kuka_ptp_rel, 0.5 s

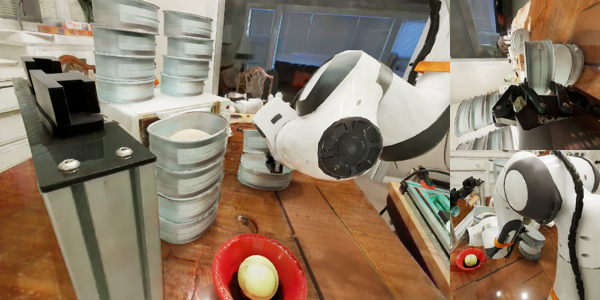R joints 16 20 10 -133 -79 106 61, 512 7 143, 35 -85 -39, -17 35 -92, 56. Camera 443 549 363, 29 -85 -44, -92 -37 10

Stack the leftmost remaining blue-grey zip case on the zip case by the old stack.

PTP_REL {A1 -0.34, A2 1.72, A3 0.13, A4 0.63, A5 -0.64, A6 0.10, A7 1.19}
GRIP(88.4)
